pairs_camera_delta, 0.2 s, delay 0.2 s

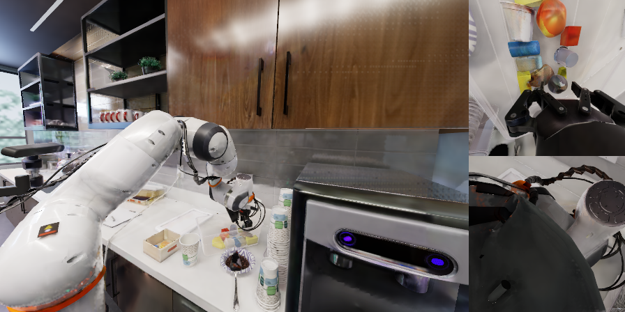R 60 397 941, 3 88 47, -36 -43 83, 68. Camera 558, 2 -99 -10

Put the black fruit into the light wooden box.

position x=+11 y=+20 z=+20 rotation rx=+0.7 ry=-0.1 rz=-1.1 grip=+1
